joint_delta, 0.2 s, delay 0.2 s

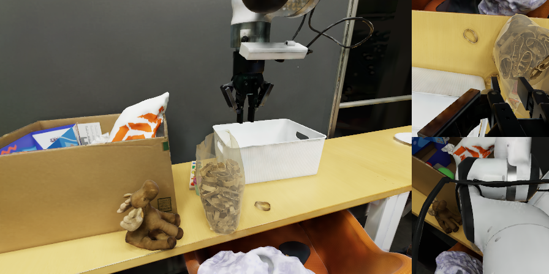R joints 2 32 5 -84 -5 119 27, 716 77 292, 4 0 -100, 31 95 1, 28. Camera 368 470 427, 75 -56 -34, -61 -79 -4

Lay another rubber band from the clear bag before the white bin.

R559625472665496467673499
